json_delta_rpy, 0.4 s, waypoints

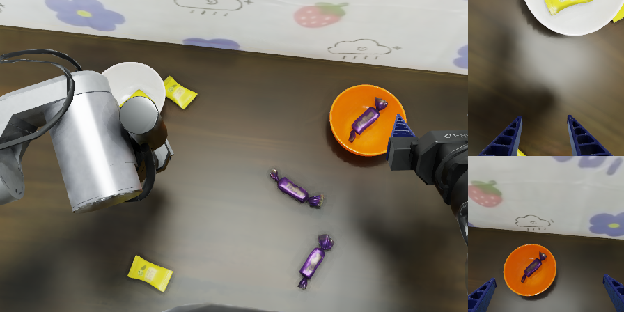R 442 -214 230, 80 13 -59, 15 -99 -1, 103. L 366 172 103, 24 6 -97, 54 -84 8, 46. Camera 133 4 880, 33 4 -94, 12 -99 0

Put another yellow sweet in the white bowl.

{"left": {"position": {"x": -62.5, "y": -20.5, "z": -17.4}, "rotation": {"roll": 0.3, "pitch": 2.4, "yaw": 24.4}, "grip": 0.45}}
